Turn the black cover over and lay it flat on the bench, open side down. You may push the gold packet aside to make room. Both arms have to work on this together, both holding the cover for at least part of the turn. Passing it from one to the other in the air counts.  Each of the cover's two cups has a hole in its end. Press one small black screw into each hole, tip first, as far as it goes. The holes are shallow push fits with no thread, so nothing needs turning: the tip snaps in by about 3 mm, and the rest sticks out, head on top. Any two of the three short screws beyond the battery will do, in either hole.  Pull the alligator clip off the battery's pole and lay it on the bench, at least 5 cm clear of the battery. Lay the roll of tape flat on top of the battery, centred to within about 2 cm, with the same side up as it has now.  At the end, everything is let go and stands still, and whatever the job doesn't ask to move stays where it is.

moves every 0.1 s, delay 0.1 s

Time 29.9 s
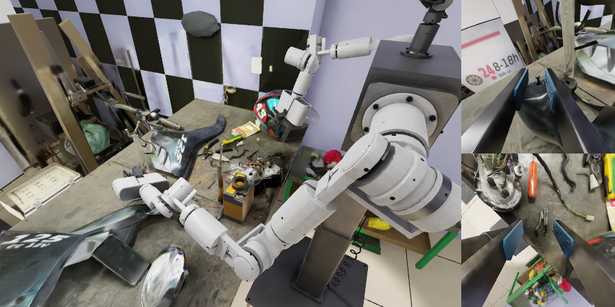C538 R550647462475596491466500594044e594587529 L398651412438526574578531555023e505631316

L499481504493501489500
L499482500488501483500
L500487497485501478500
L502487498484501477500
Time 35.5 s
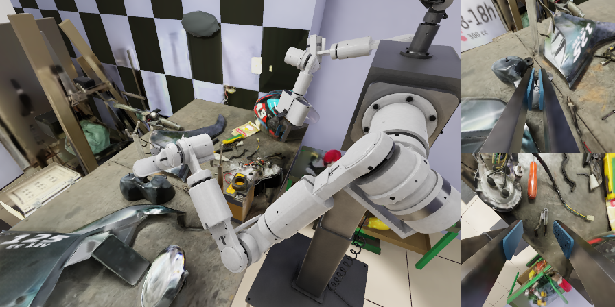C538 R550647462474596491466500594044e594587529 L425643407451559565583509555006e506631315

L500515499516495518500
L501515499515496517500
L502511499511497512500
L502508499508498507500
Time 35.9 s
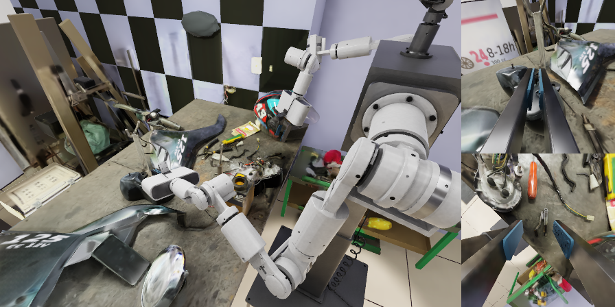C538 R550647462474596491466500594044e594587529 L425650406437531571577515562006e526645311

L500503500504499503500
hold
hold
hold
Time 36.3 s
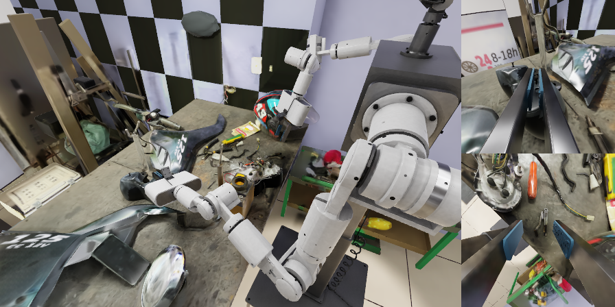C538 R550647462474596491466500594044e594587529 L425649407435526571576516563006e531647310

hold
L500504500
L500509500500501499500
L500509500
L499509499
L499509499
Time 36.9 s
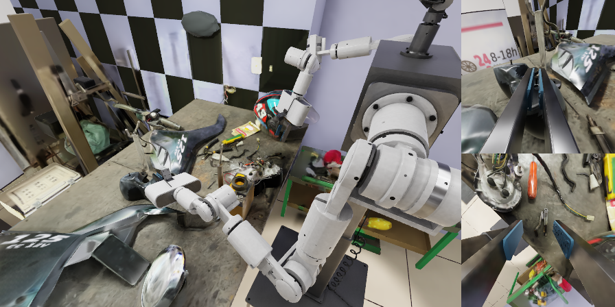C538 R550647462474596491466500594044e594587529 L424652407436526572576515563006e531646309

L499508499
L500505500
L500502500
L500499500
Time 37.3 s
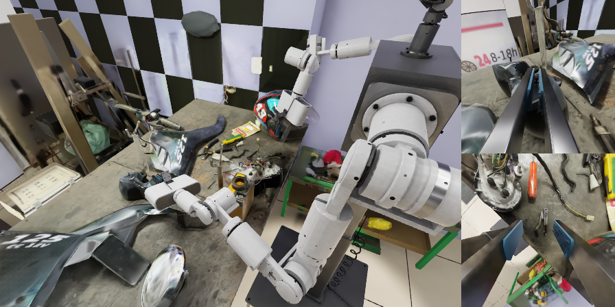C538 R550647462474596491466500594044e594587529 L424653407435525572576515563006e531646309

L501496500
L501494501
L501493501
L500496500
